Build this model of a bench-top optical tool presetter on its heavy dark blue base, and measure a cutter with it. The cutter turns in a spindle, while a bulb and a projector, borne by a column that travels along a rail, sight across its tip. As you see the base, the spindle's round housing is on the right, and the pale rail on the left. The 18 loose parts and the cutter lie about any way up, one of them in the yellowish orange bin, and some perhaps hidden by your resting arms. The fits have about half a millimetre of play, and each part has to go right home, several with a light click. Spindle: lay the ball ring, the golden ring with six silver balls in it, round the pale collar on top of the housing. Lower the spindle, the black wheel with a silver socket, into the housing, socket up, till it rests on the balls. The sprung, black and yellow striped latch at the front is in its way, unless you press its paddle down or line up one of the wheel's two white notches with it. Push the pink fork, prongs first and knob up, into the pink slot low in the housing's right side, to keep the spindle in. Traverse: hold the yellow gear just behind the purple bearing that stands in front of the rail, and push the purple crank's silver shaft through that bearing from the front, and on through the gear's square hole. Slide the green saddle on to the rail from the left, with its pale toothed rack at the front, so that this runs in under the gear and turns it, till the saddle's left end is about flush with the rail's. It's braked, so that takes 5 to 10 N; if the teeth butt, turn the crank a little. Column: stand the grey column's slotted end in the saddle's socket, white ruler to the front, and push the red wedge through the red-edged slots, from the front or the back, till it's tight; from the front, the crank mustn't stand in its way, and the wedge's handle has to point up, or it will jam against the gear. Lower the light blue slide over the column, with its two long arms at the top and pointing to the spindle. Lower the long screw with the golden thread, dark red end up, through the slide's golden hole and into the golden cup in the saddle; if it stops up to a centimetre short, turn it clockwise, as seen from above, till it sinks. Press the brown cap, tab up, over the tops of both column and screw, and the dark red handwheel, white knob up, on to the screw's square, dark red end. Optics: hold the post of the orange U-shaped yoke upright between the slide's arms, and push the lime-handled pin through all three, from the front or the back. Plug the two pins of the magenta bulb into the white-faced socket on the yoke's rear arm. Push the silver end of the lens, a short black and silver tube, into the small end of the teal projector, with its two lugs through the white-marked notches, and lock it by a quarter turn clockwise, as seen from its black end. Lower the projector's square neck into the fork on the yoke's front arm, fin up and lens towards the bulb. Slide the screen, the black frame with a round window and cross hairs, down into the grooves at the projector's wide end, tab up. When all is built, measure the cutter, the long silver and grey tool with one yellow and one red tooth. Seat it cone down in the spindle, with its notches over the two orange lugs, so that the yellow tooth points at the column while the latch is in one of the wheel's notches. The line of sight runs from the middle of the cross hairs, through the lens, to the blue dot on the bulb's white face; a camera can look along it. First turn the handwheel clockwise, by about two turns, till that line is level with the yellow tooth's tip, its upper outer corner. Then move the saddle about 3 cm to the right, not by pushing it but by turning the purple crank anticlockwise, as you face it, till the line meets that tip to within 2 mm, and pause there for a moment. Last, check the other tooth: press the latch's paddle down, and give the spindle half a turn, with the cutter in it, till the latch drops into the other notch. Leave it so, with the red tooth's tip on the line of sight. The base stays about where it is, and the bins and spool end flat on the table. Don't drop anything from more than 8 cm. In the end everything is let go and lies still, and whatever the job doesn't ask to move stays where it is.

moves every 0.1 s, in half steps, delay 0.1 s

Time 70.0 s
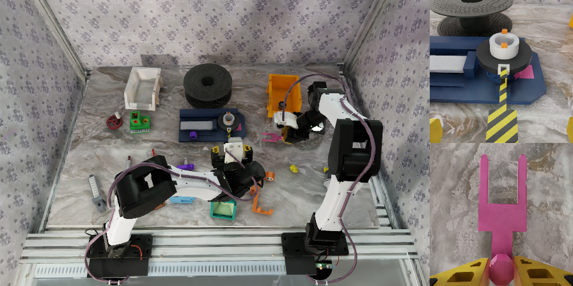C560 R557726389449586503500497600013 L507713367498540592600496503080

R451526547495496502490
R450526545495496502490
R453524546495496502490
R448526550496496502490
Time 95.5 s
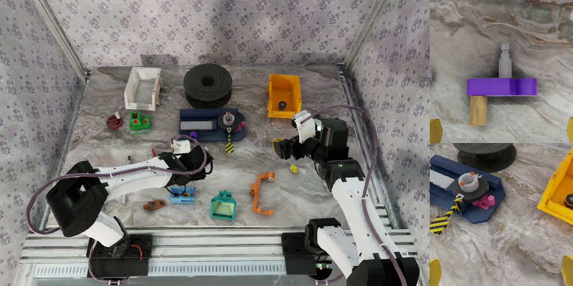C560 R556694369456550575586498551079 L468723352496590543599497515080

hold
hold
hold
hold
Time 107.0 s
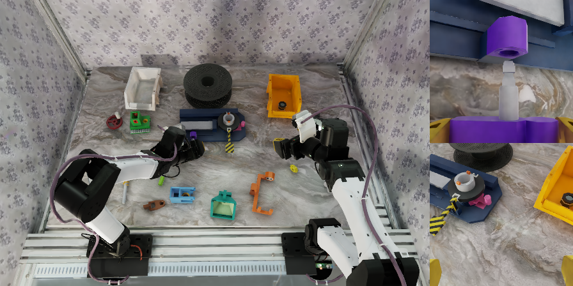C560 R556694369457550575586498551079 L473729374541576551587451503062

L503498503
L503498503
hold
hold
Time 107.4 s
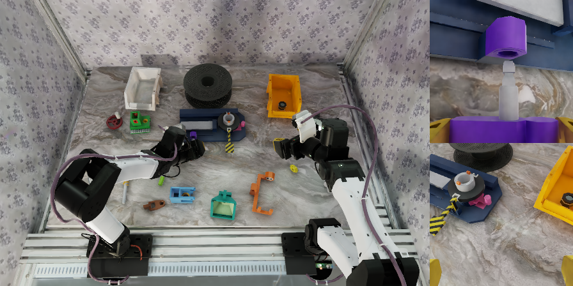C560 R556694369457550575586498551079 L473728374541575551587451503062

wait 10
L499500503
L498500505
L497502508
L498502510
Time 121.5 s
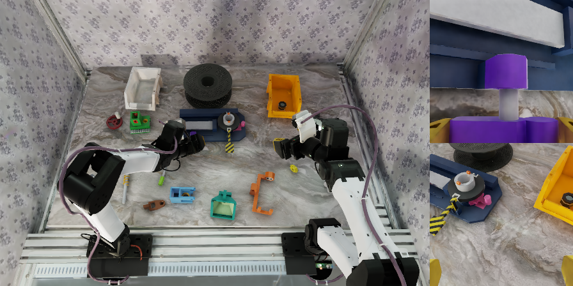C560 R556694369457550575586498551079 L473729381542575551586450503062

L501498508
L501500508
L501500508
L501498506
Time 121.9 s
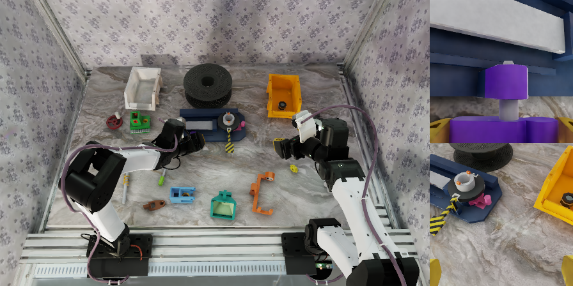C560 R556694369457550575586498551079 L473729382542575551586450503062

hold
hold
hold
hold
R506516495488498492492 L502500499502500499525
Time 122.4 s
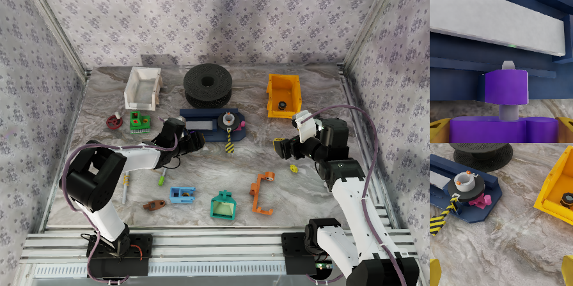C560 R556694369457550575586498551078 L473729382542575551586450503065

R516534491475494483492 L502500499502500499525
R520546486465492476487 L497494497502500499517
R525548482461490472491 L493488494
R524552476460490470487 L489480485
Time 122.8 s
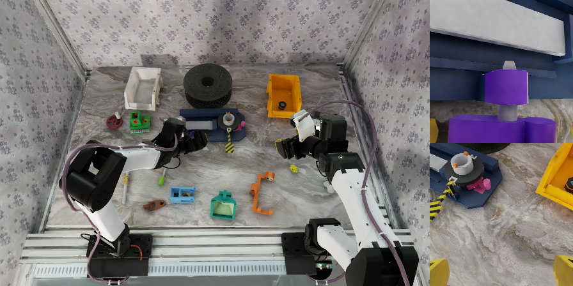C560 R557699369458563566584499554064 L473729382542575551586450503086

R526556471457488469491 L484472479
R530558469456490467487 L480460470
R531558466456490467491 L474456461
R531556466455490468487 L466456458501500506500
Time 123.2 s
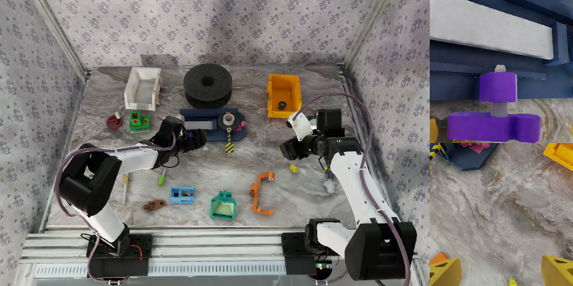C560 R562708366466581547581499559046 L472721381543572554585448501086

R532554464455488468491 L458458460501502511500
R531550466457488469487 L444456459507508516500
R528546465458488471491 L433450460513510523500
R524538465464490475500 L438458460514512522500
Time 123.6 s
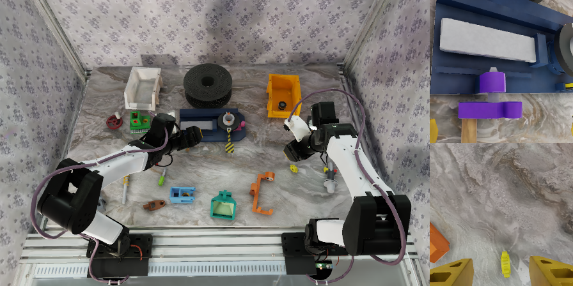C560 R566714363475592532579500562031 L466712379541571557587452497086

R519536465464490475500 L436462457516516526500
R521536464464488475500 L431470455515516528500
R517532466465490476500 L436478457512516525500
R521534464462490475500 L439474458514518526500
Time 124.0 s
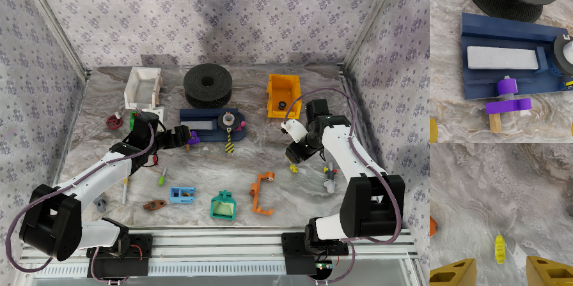C560 R569719362484597518576501564031 L457701377538567563591462486086

R522534461460488474500 L438476456517520527500
R519528465466490478500 L448486458513518525500
R515518465473492484500 L445484457516518526495
R509504467482494489500 L450488459516520526495
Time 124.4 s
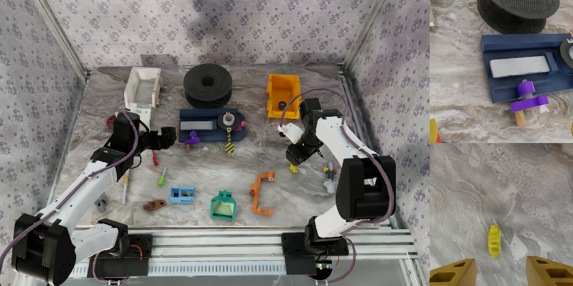C560 R571723360492599506575502566031 L448693374535564569594474476084

R505498472485494491500 L453494460513518523500
R504500474486494493500 L461496463512518521500
R504500474487494495500 L471504465508518518500
R503502477487496495500 L474508468507516516500
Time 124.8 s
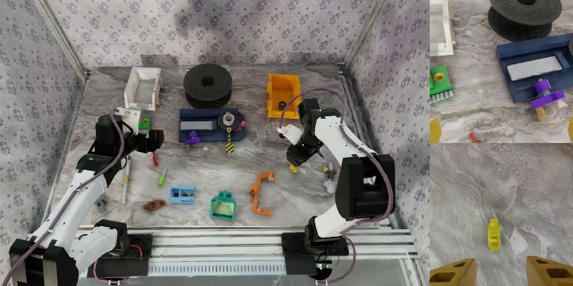C560 R571723359494600504574502568031 L439688372532560573594488469082

R502502481489498496500 L480510470506516513500
R500502487493498499500 L485512472504514509500
R501500493 L493514475501512506500
L496520473501510506500
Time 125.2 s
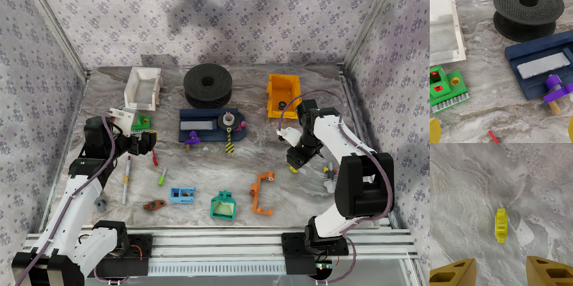C560 R571723357495600500573504568031 L435686370532559574593494465082

L495522474502510505500
L489524476504508505500
L487522477504508505500
L496518482504508505500
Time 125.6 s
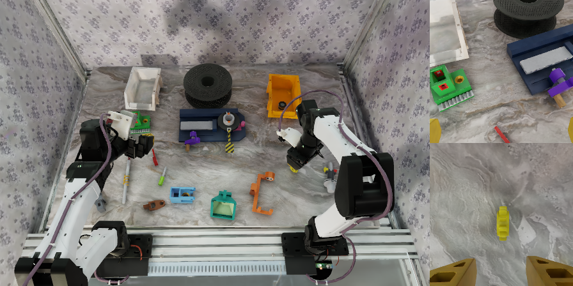C560 R572723356495600499573504569031 L433688369532559574593497462082

L501512484503506503500
L507512486503506501500
L505512487
L505512487
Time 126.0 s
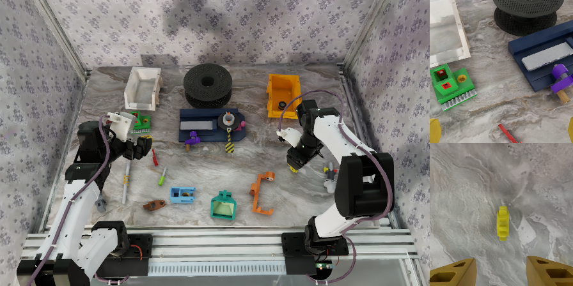C560 R572723356495600499573504569031 L433688368533559574592499460082

L505512487
L503506492
hold
hold
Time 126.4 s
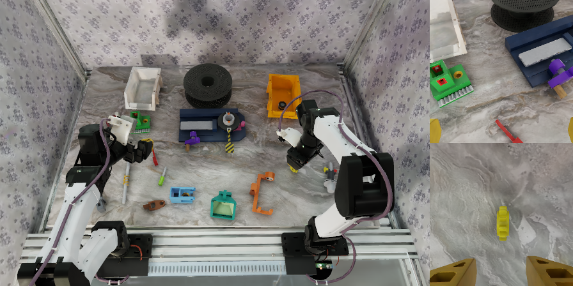C560 R572723356495600499573504569031 L433690367534559574591499459081

hold
hold
hold
hold
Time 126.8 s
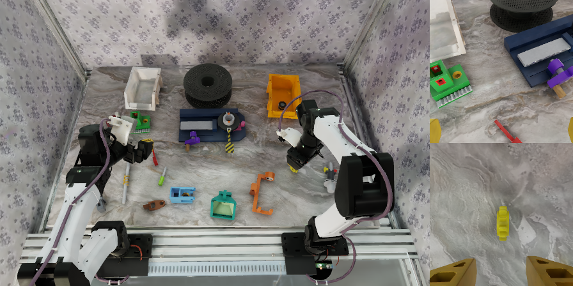C560 R572723356495600499573504569031 L434689367534558574591499459081

hold
hold
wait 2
R500520500505500496500
R500536500508500494500
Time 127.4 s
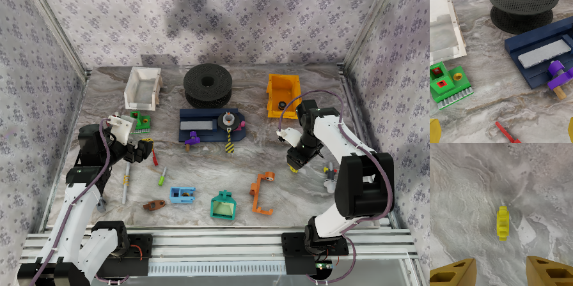C560 R572723357495600499573504569031 L434689367534558574591499459081

R502540499508500494500
R502540499507500492500
R501534506508500494500
R501534506508500494500
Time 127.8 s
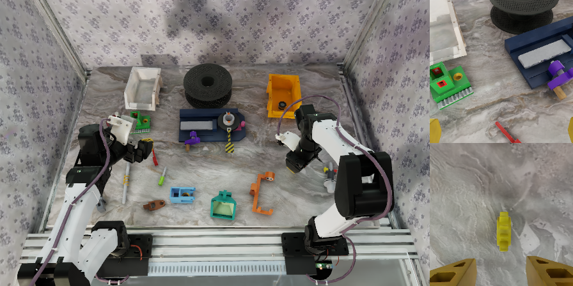C560 R572728356496600501572502569031 L434689367534558574591499459081

R501528502505502496500
R500528500
R502530499
R501534497
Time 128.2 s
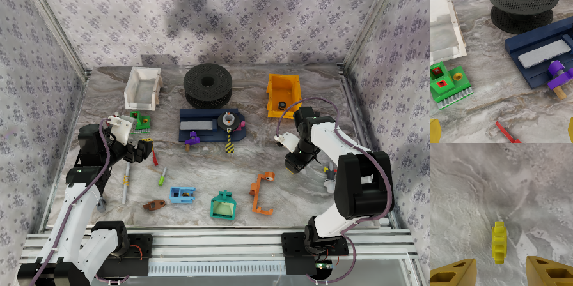C560 R572731357496600504572500570031 L434689367534558574591499459081

R502534495
R502532495
R502526495
R502522495
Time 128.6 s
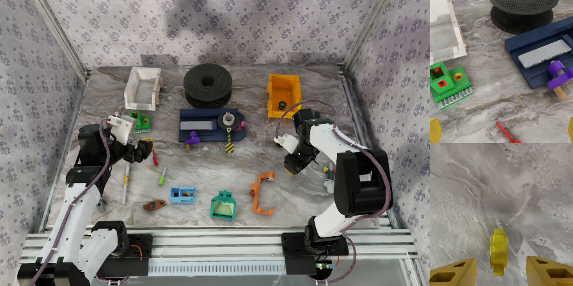C560 R572733357496600504572500570031 L434689367534558574591499459081

R502518495500502496485
R501518493500502496485
R500518491498502496492
R500516491
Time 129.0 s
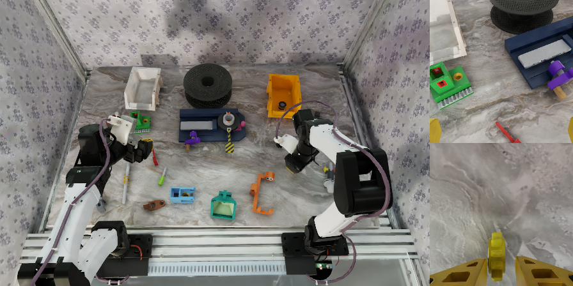C560 R572734357497600504572499570017 L434689367534558574591499459081

R502512495
R501508497
R502504499499502498483
R499502498500502500483
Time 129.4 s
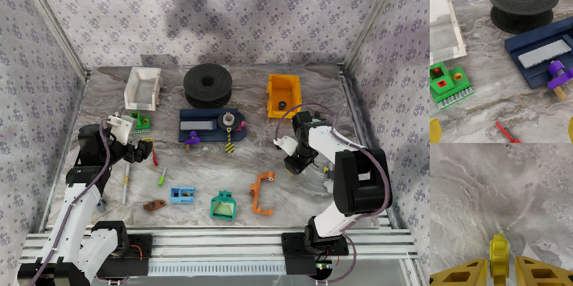C560 R572735357498600504572499569010 L434689367534558574591499459081

R499500498500500500491
R499500498500500500491
R499500498500500500491
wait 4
R501492497 L515498493489502490494
R501486497 L530494489476504480494
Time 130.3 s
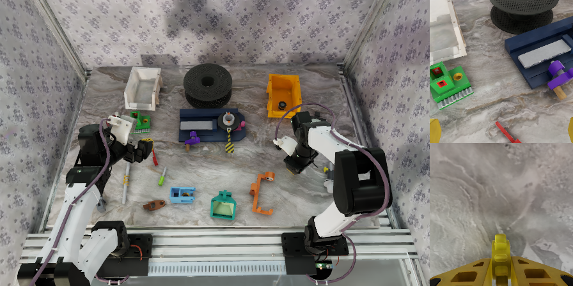C560 R572735357498600504573499569010 L434689367534558574591499459079

R501476497 L544490485465506472492
R501466497 L550484484460508465495
R495442498500498504491 L556486479457510463493
R490418498501498506491 L558492473452510462495
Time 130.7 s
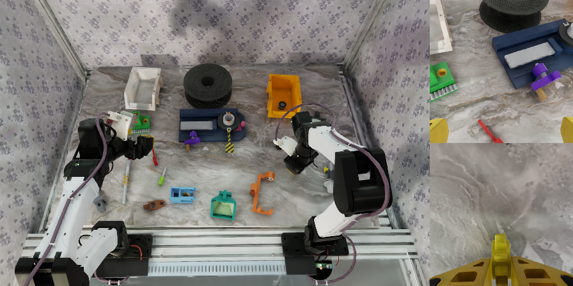C560 R572733356499600503573499569010 L438687367544563564589478460068

R468406502507496521491 L559494471449510461492
R446410496509494535491 L561492470449510461495
R426422487508490547491 L560490468449510461493
R415426488509488553491 L560488468449512461495
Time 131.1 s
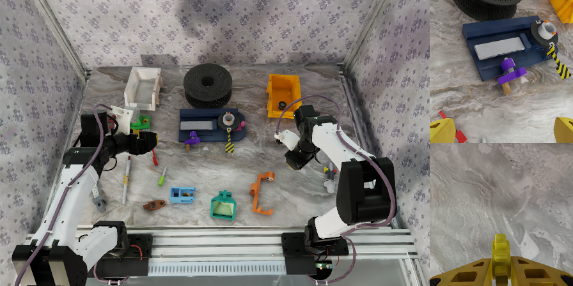C560 R567725357489599508572503569010 L444686365556565552583459463060

R411426492510486557491 L560486468449512461492
R408422496514486560491 L559486466449512461495
R407420494514486560491 L561486466449512461500
R405420495517484561491 L561484466449512461500
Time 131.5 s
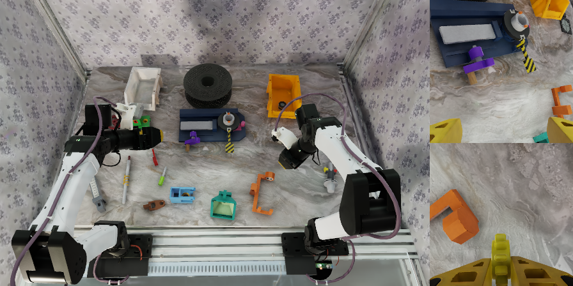C560 R555720356465593511567517572010 L451685363568563537573439470053

R406420497517484562491 L561480466449512461500
R406422497517486562491 L559478466449512461500
R407424498519486562491 L559476466449512461500
R405422499520488563491 L559476466449512460500
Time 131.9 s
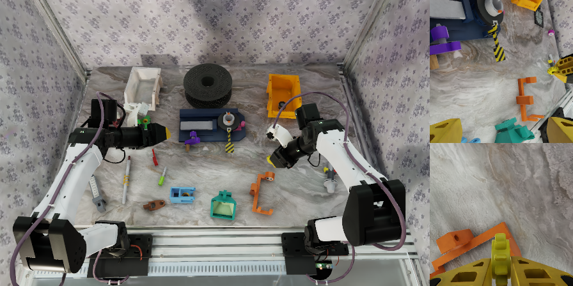C560 R543713354443582512558529577010 L458684361579556524560422481053

R407416503521488565491 L559476466449512460500
R408412505521488565491 L558474469449512460500
R409410504524488566491 L557472472449512461500
R409406504524488566491 L557470476451512461500
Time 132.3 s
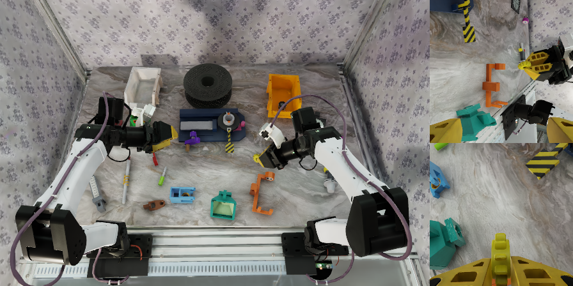C560 R530708353425565514547538580010 L465683357589545510545411498053

R414404504525488565491 L554470480454512462500
R418400509525488564491 L553472480457512463500
R425402508526488561491 L546480481461512467500
R431400507526488556491 L540490482463512473500
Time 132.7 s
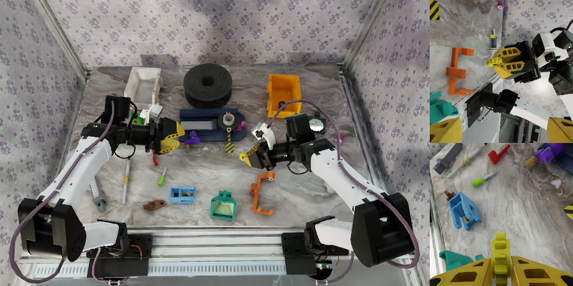C560 R517703353411544514536545582010 L472679355595530501530405512053

R437400507527488554491 L533492485468510477500
R443398506530488550491 L529494487471510480500
R447402504529488548491 L525498487475510483500
R449408504528490547491 L525498487478510486500
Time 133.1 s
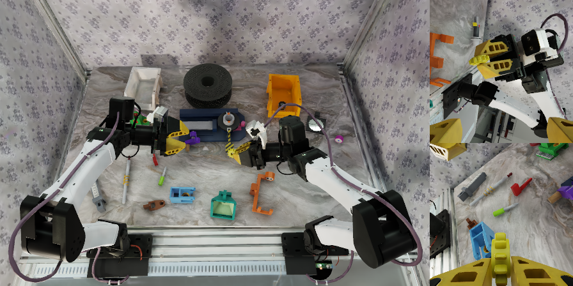C560 R508697353404526515525546585010 L475677354598521497521405522053

R451416503526490543491 L523498487479510488500
R454418501526490543491 L523498487482510489500
R457414502526492543491 L520500486482510489500
R461416502526492543491 L518502487482510490500
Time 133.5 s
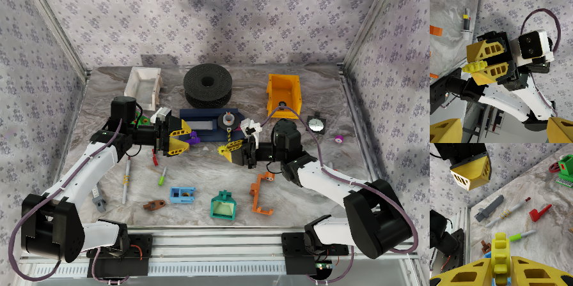C560 R500692353401510512515547587010 L477677354599516495516405527053

R472422502525496535491 L517502488485508491500
R479426503526498532491 L515502489488508492500
R481430502524500529491 L514504487489508494500
R482440504523500527491 L514502487489508496500
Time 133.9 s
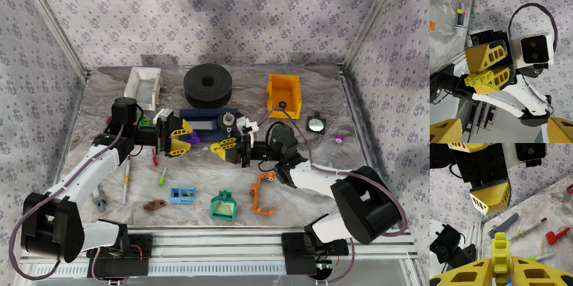C560 R494687352400496508506545589010 L478676354599512494513406530053

R484446503520500524491 L514502487489508496500
R488448503519502522491 L514506487490508498500
R495452502519502518491 L514506487489508496500
R500456504517502514491 L516506486489508494500
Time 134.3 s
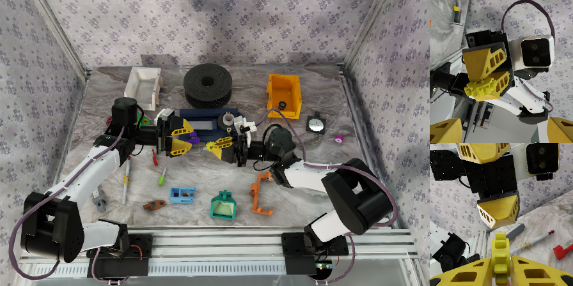C560 R492685352401491508503543590010 L479676353599510494512406531053

R501462506517504512491 L516506486486508493500
R501466506516504510491 L516502486486508493500
R501468506515504509491 L517500488489508494500
R501474506512502508491 L517500488489508494500
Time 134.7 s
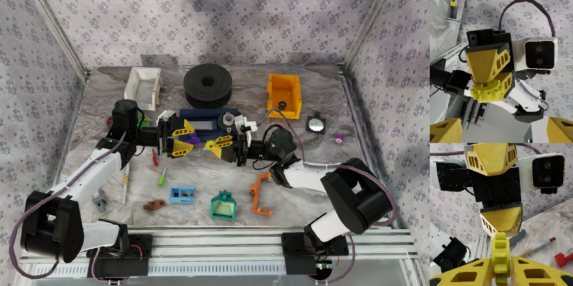C560 R492682352401488508503541591010 L480676353599507493509407535053

R500478504510502507491 L515504489489508496500
R500482504507500506491 L511506491492508497500
R500488504 L509508491493508499500
R498492505 L509512491493508499500
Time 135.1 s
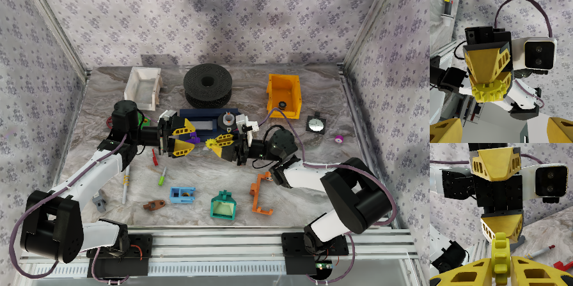C560 R492680353401485508502537593010 L481674352600505492507407535053

R500494504 L509514491492506501500
R499496503 L508514494492506501500
L505510496494504501500
L502508499
